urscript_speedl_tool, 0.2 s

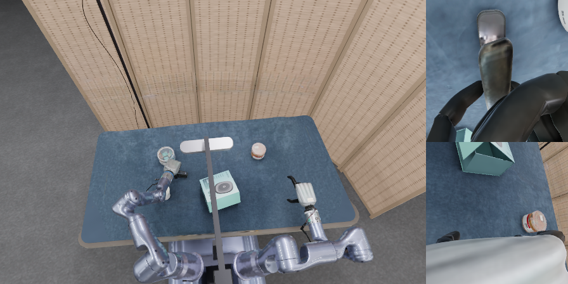R 356 1147 453, -60 65 47, 1 -58 81, 103, tips -17 67 142, -21 155 144, -31 82 98, -43 82 79, -60 84 69. L -237 1308 620, 24 97 6, 9 -8 99, 25, tips -1 88 122, 15 110 151, 20 80 98, 33 81 78, 48 86 68. Camera 1342, -2 84 54, 100 2 0

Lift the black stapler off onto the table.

speedl(in_tool([0.000, 0.000, 0.000, 0.00, 0.00, 0.00]), a=5) # right
rq_move(0) # right
set_thumb([0.000, 0.000, 0.000]) # right
set_index([0.000, 0.000, 0.000]) # right
set_middle([0.000, 0.000, 0.000]) # right
set_ring([0.000, 0.000, 0.000]) # right
set_little([0.000, 0.000, 0.000]) # right
speedl(in_tool([-0.004, -0.001, -0.003, 0.00, 0.00, 0.00]), a=5) # left
rq_move(230) # left
set_thumb([0.000, 0.000, 0.000]) # left
set_index([0.000, 0.000, 0.000]) # left
set_middle([0.000, 0.000, 0.000]) # left
set_ring([0.000, 0.000, 0.000]) # left
set_little([0.000, 0.000, 0.000]) # left
